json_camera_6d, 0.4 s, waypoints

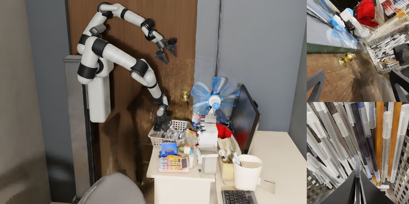R 76 179 1993, 22 84 50, -91 -1 42, 6. L 108 -259 1923, 56 80 21, -60 57 -56, 89. Camera 909, 0 -94 -34
{"right": {"position": [0.076, 0.179, 1.993], "rotation": [-0.361, 0.550, -0.753, -0.906, -0.015, 0.424], "gripper": 0.006}, "left": {"position": [0.108, -0.259, 1.923], "rotation": [0.572, -0.183, -0.800, -0.603, 0.568, -0.561], "gripper": 0.089}}

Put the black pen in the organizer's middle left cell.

{"right": {"position": [0.081, 0.115, 1.946], "rotation": [-0.642, 0.469, -0.606, -0.736, -0.153, 0.660], "gripper": 0.004}, "left": {"position": [0.108, -0.259, 1.923], "rotation": [0.572, -0.183, -0.800, -0.603, 0.568, -0.561], "gripper": 0.089}}
